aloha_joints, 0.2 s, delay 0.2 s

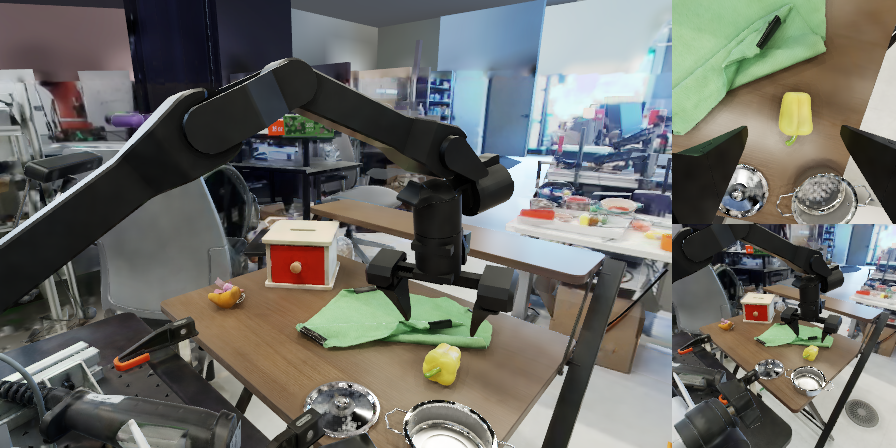R joints -14 145 125 -58 -5 -30, 524 -112 90, 21 4 -98, 28 -96 3, 86. Camera 89 -367 368, 66 70 -28, 73 -69 0
[-0.239, 2.538, 2.182, -1.010, -0.090, -0.516, 1.00]

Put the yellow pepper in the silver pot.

[-0.248, 2.583, 2.201, -1.003, -0.089, -0.529, 1.00]
